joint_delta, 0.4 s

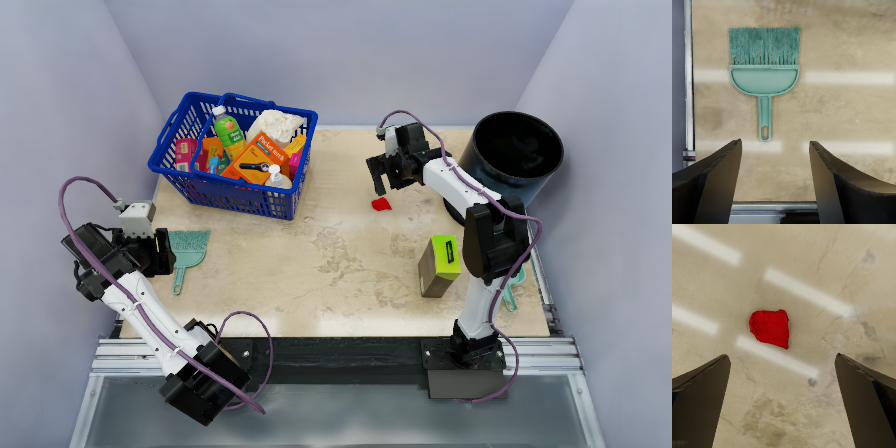R joints 18 110 85 -29 -4 -6, 445 -153 114, 52 24 -82, 42 -91 0, 88. L joints 48 49 49 -55 31 37, 187 406 192, 71 1 -71, 1 -100 0, 55. Camera -163 9 978, 48 -1 -88, 0 -100 1

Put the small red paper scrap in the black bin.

R511544484524516519501 L500500500500500500499
